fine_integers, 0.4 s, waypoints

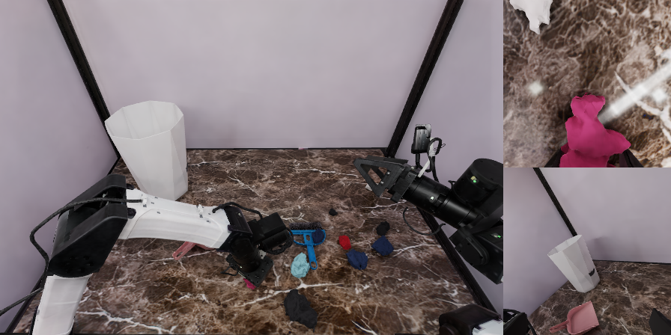R 260 -232 330, 68 73 9, 67 -57 -47, 95. L 186 1 14, 18 -14 -97, -61 -79 0, 41. Camera -158 -3 676, 76 1 -65, 1 -100 -1
26030,-23224,32979,-16498,-2735,-14476,9500,18595,121,1396,28864,-9872,3337,4068

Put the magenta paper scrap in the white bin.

26037,-23232,33010,-16493,-2733,-14488,9500,17958,1751,2493,28842,-9959,2745,3426
